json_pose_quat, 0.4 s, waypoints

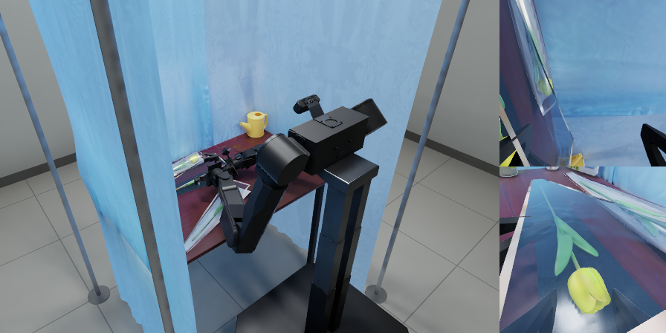R 570 59 24, 44 81 -39, 89 -45 5, 51. L 556 130 114, 100 -6 2, -2 0 100, 99. Camera -641 853 1045, 64 -52 -56, -63 -77 0
{"right": {"position": [0.570, 0.059, 0.024], "rotation": [0.271, -0.704, -0.447, -0.482], "gripper": 0.051}, "left": {"position": [0.556, 0.130, 0.114], "rotation": [0.520, 0.509, 0.479, 0.491], "gripper": 0.099}}

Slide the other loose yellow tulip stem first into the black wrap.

{"right": {"position": [0.561, -0.001, 0.038], "rotation": [0.268, -0.706, -0.440, -0.486], "gripper": 0.055}}
